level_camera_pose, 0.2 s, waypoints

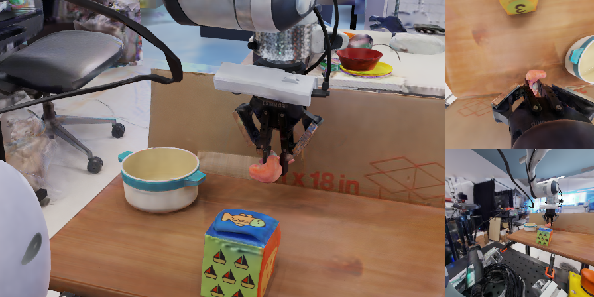R 80 397 811, -1 100 0, -91 -1 41, 25. Camera 467, 0 42 91, 100 0 0
R520599453499600500409499541025

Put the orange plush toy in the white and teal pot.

R508595454500600501409500541000
